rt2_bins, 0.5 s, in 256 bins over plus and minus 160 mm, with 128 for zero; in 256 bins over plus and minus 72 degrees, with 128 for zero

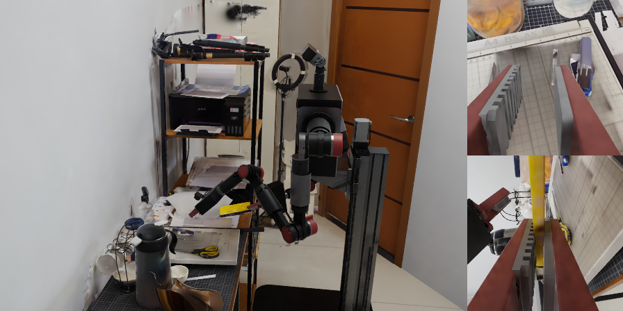R 252 53 138, 84 51 -18, -15 -9 -98, 4. L 463 206 179, 70 -14 -70, -19 -98 0, 18. Camera 84 1768 1005, 13 -93 -34, -99 -14 0

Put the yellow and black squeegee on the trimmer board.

0 130 172 122 134 129 129 255 128 128 128 128 128 128 190
